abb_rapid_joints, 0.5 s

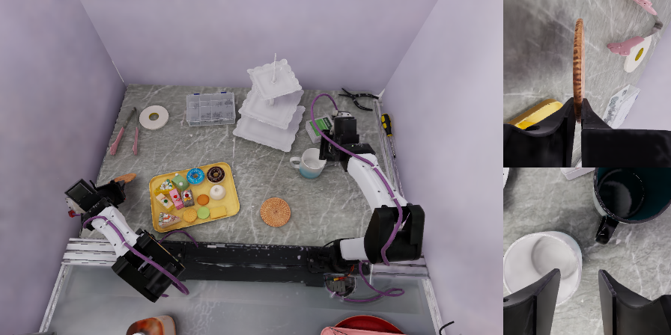R joints 7 80 57 -27 5 6, 350 -274 123, 64 -1 -77, -2 -100 0, 41. L joints 53 49 22 -21 20 -70, 214 439 89, 66 31 -68, 62 28 73, 6. Camera -161 -13 972, 46 1 -89, 4 -100 1
T_ROB_R: MoveAbsJ [7.0,80.5,56.7,-27.2,5.3,5.9], vmax, fine, tool0;
T_ROB_R: g_MoveTo 40.9;
T_ROB_L: MoveAbsJ [52.8,48.6,22.5,-21.0,19.5,-69.7], vmax, fine, tool0;
T_ROB_L: g_MoveTo 6.1;

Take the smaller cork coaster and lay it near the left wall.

T_ROB_R: MoveAbsJ [6.9,80.5,56.7,-27.1,5.0,5.9], vmax, fine, tool0;
T_ROB_R: g_MoveTo 40.1;
T_ROB_L: MoveAbsJ [53.6,50.0,20.5,-20.0,18.6,-69.5], vmax, fine, tool0;
T_ROB_L: g_MoveTo 18.5;
